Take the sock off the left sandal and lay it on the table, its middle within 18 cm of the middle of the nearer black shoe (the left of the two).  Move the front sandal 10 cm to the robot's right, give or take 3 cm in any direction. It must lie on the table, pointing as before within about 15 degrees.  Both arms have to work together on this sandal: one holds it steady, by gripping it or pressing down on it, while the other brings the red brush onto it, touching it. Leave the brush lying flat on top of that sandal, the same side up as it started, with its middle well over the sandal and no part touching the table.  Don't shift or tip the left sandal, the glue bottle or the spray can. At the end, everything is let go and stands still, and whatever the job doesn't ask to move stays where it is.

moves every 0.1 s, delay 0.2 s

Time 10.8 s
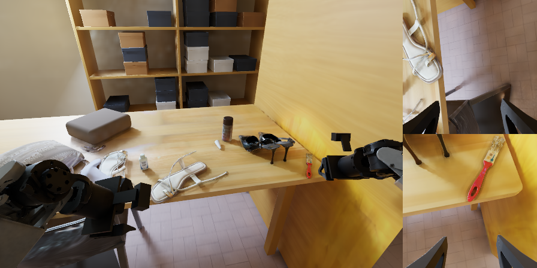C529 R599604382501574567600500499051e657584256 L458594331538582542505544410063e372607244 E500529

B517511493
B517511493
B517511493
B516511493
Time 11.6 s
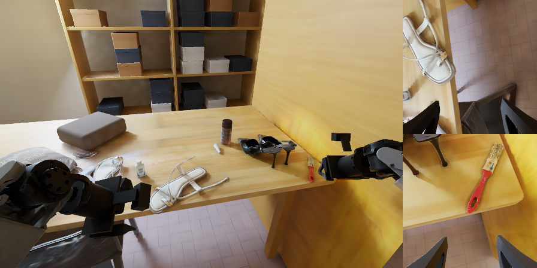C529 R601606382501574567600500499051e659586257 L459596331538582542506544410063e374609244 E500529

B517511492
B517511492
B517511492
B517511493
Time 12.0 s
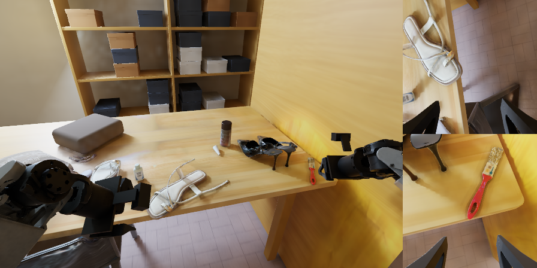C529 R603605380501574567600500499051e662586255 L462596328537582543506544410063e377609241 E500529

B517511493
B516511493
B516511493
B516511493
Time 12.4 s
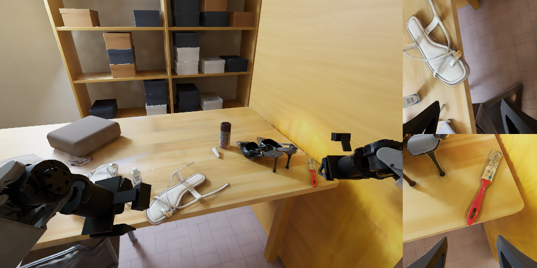C530 R600606374502574567600500498051e657586248 L459596324538582542505544410063e372609238 E500529

B517512493
B517512493
B517512493
B517511493
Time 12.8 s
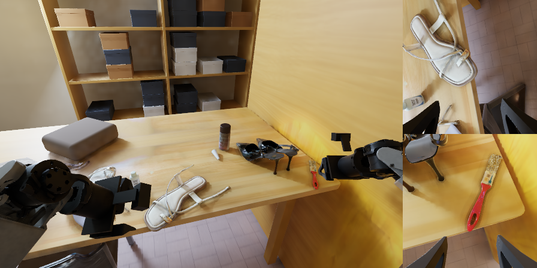C529 R603606380501574567600500498051e661586255 L462596330538582542505544410063e376609243 E500529

B517511493
B517511492
B516511492
B516511492
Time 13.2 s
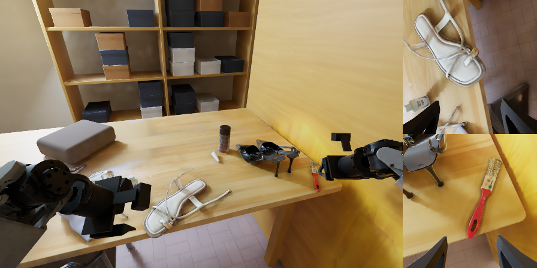C529 R605608378502574567600500498051e662588253 L463598328538582542505544410063e376611242 E500529

B516511493
B517511493
B517511493
B517512493
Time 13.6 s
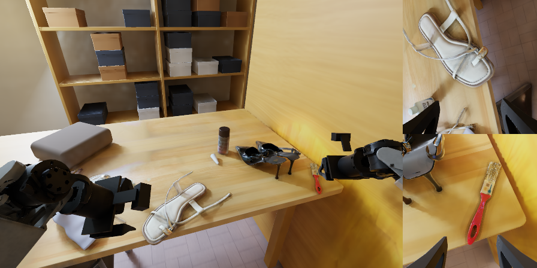C529 R605607380501574567600500498051e663587255 L463597330538582542505544410063e377610243 E500529

B517512493
B517512493
B517511493
B516511493
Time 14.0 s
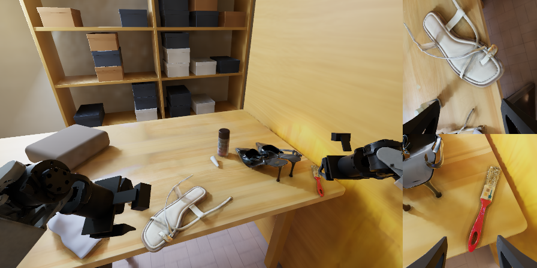C529 R603606379502574567600500498051e660586253 L461596329538582542505544410063e374609243 E500529

B512508495
B508506497
B504504498
hold
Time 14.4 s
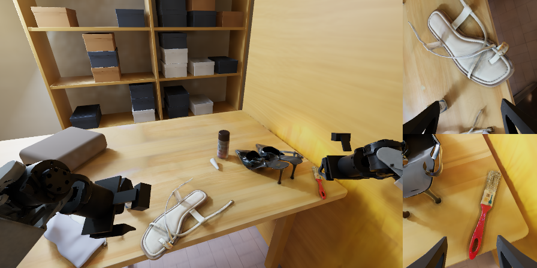C529 R605606378501574567600500498051e663586253 L464596328538582542505544410063e378609241 E500529

hold
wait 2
R501503501498502500500
R503507502496504500500
R505513505493509500492
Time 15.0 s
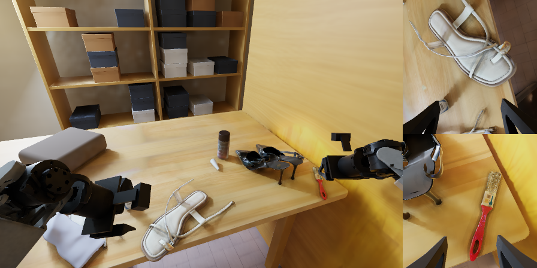C529 R606606378502574567600500498051e663586253 L464596328538582542505544410063e378609241 E500529

R504517506491511501492e505455520
R508518508490516502489e507423528
R516517511488521502494e504402536
R522523513486523502493e500403539
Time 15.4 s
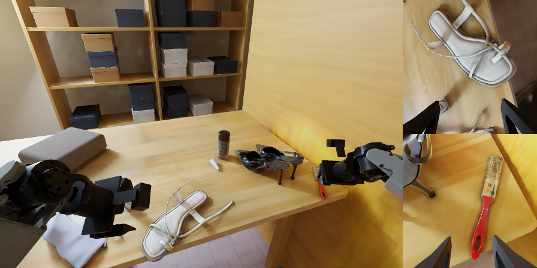C529 R604613378504580560600500493041e662584256 L464596328538582542505544410063e378609241 E500529

R526531513483525502500e497406540
R530537513482525502500e495417538
R533533512483525501500e495424534
R536530513485524501500e495433531
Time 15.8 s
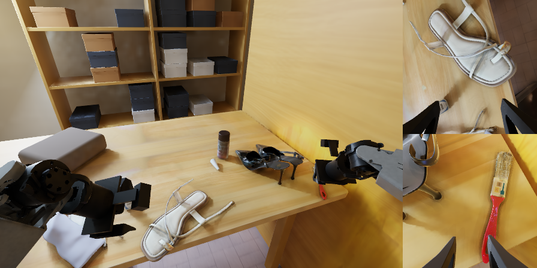C529 R602615379504582557599502490033e662577261 L464596328538582542505544410063e378609240 E500529

R535529512487521500500e494444528 Le500499502
R534529512489519499500e495460524 L500498499e498503507
R532530511491516499500e495474520 L499498503e498506509
R528525508492513499500e496480515 L499503502e498507504
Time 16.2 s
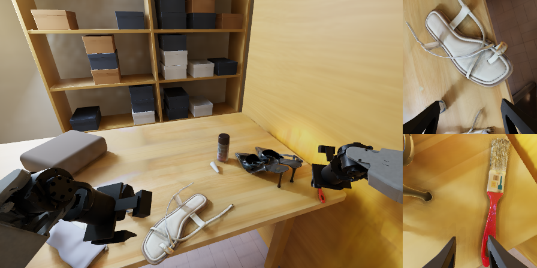C530 R603626379508587549598502481033e660574263 L463603327539583541504543410063e376614239 E500529

R523517508495510499500e497486511 L500506499e498506503
R515506508499506499500 L500504499e498504504
R507503507 Le498503504
R500506501 Le498503504
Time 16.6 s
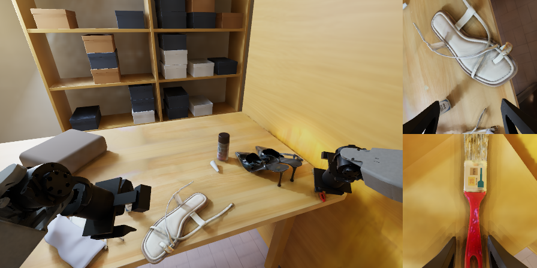C530 R609633381513590541595500469033e658568267 L463600328539582543505544410063e376614240 E500529

R499506499 Le498503505
R499504499 Le497503505
R500503500 Le497503505
R500503500 Le497503505
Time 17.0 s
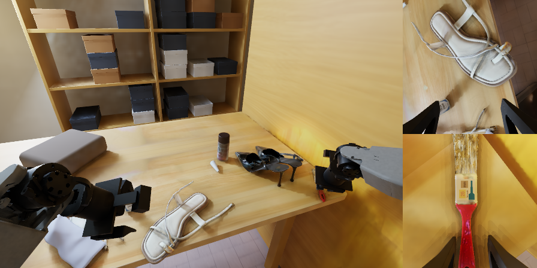C530 R611633382514590541595500467033e658567268 L463601327538582542505544410063e376614240 E500529

R500503500 Le497503505
R500503500 Le497503504
R500502500 Le497503504
Le497503504
Le497503505
R497503501
R495504501
R496506501
R498507500
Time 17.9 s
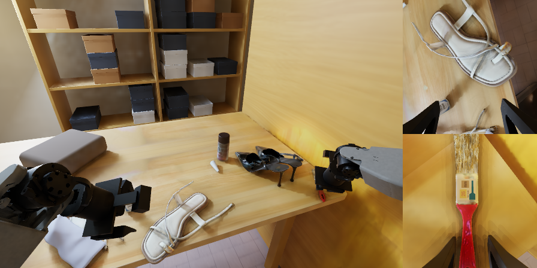C530 R610634382514590542595500468033e658567268 L463601327538582542505544410063e376614240 E500529

R500500500
hold
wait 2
R500501500500500500468
R501501500500500500468
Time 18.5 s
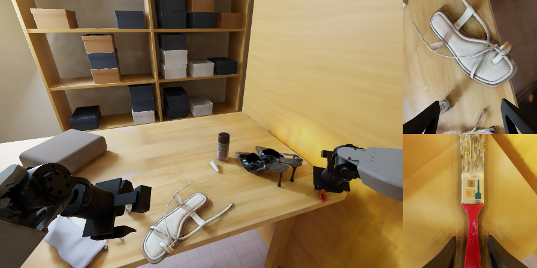C530 R609634382514590542595500468032e657567269 L463601327538582542505544410063e376614240 E500529

R501501500500500500482
R500501500500500500488 Le496496500
R500502500500500500488 Le496496500
R500501500500500500488
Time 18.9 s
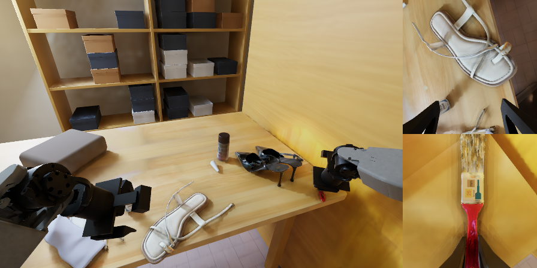C530 R609634382514590542595500468013e657567269 L463601327539582542505544410063e376614240 E500529

hold
hold
R499493498
R499483495501500499490
R497472490503498499490
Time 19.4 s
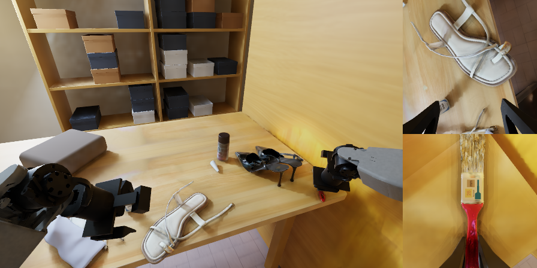C530 R609634382514590542595500468013e658567268 L462601327538582542504544410063e376613240 E500529

R494461489506496499490 Le494492499
R497460489507497499490 Le493491499
R497463487507495499490
R494466484507493498490
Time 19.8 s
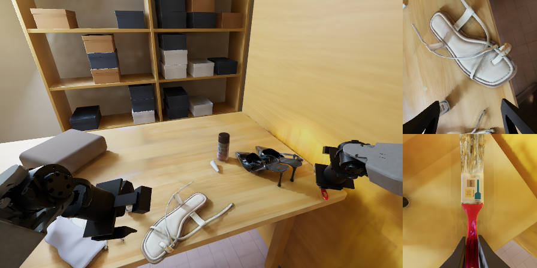C530 R607625378514588545596499472013e660561265 L463601327539582542504544410063e375612240 E500529

R493466482507492498490
R496479487504495499490e508507483
R491482490504490500490e507511484
R486486489504484500490 Le495494500
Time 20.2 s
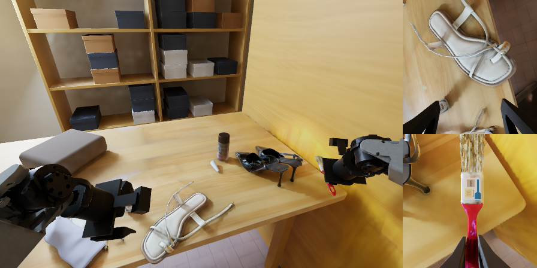C530 R604612372511584553598499480013e664558258 L462601327538582542504544410063e374610240 E500529

R478501483501480500490 Le495494500
R479502487501480499490
R480496493502481499490
R480495494502481500490e502508494
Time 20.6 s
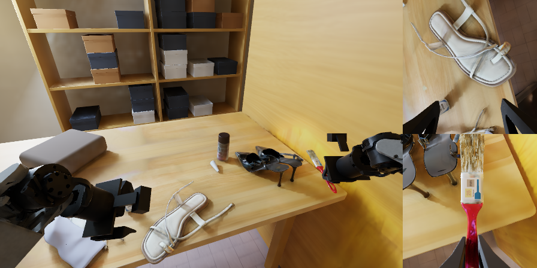C530 R597607368498581559600500503013e667560253 L462601327538582542504544410063e373609239 E500529

R478495493502480501490e501508495
R478500491501480500490
R480506489499480499490
R479499493501480500490
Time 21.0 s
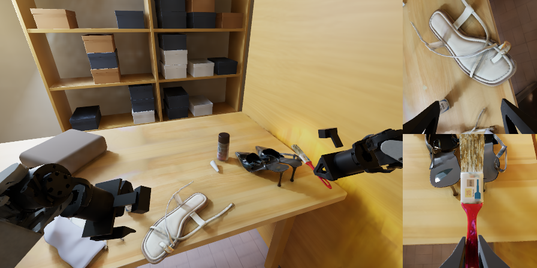C530 R588602367481578559595500531013e667561251 L462601327538582542504544410063e373609239 E500529

R477497497501481501490
R475498500501481500490
R471500504500481499490
R467500506500480499490
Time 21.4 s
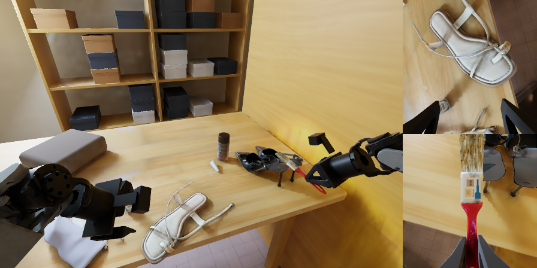C530 R579603363465578551582500557013e667561252 L462601327538582542504544410063e373609239 E500529

R465501507500480499490
R466501508500480499490
R465501509500481498490
R464500509500481498490
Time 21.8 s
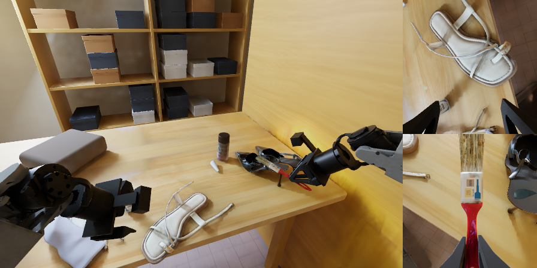C530 R566604364453579538563500577013e663560261 L462601327538582542504544410063e373609239 E500529

R463499508500480499490
R464499508501479499490e477502533 Le497497500
R465499509501480498490e475505533 Le497497500
R464502508500480499490
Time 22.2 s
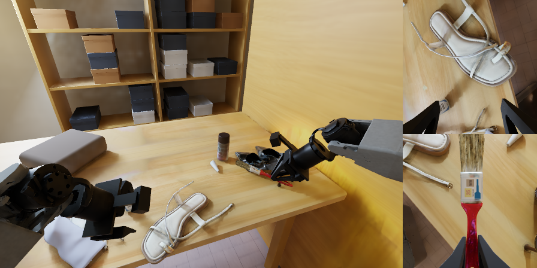C530 R553605366446581523539500592013e655558273 L463601327539582542504544410063e372608239 E500529

R465510505499480498490
R465508505500480498490
R466503506501480498490e469510530
R467501506501480498490e467514529
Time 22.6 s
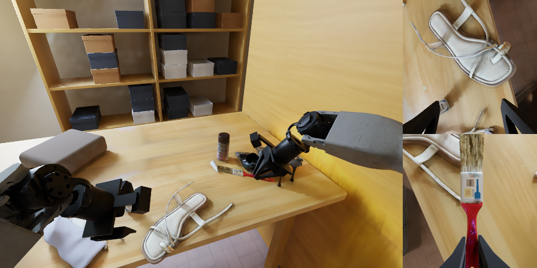C530 R541607368443582506512501599013e646558285 L463601327538582542504544410063e372608239 E500529

R468509504500480498490 L502509500500500500489
R470522500499480496490 L503517501500500500489
R471515501500481497490 L505530501499501500478
R471506503501482498490e466513522 L507540499499502500485
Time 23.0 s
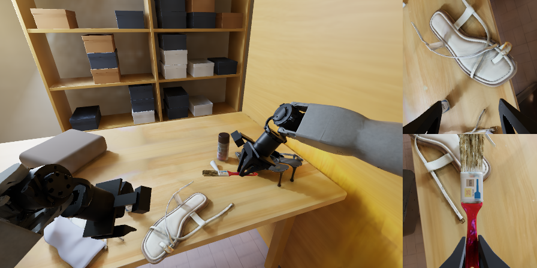C530 R529607370446584492484499599013e634560296 L463602328538582543505545411055e372608239 E500529

R479503503501487499490e475516515 L505535499499501499492
R479506503501489500490 L505535499498501499483
R482516499500487498490 L505537501499501500483
R483512501500487498490 L505537501499501500491
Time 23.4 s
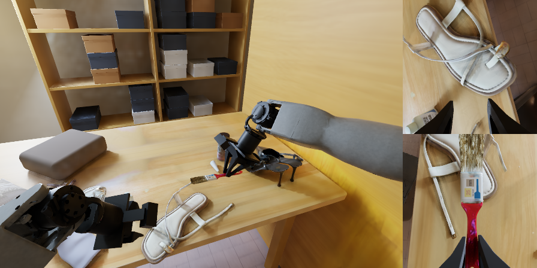C530 R519608371451585482462498593013e622562304 L465613328539582542504544410031e374613235 E500529

R478508502501485498490 L506535499499502500496e511520488
R475507501501484498490e467508514 L505529501500501500495e511519491
R478506501501487499490e471508512 L505523502
R481505501501490500490 L504517500
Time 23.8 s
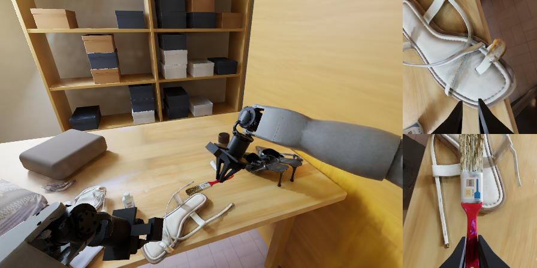C530 R514614371458587473445500584013e613564308 L466625329539582542502545410014e377618231 E500529

R486508500500491499490 L502512501
R490507501500493499490 L502509502
R491505501501494499490 L502509501
R493504500501495499490 L502508500
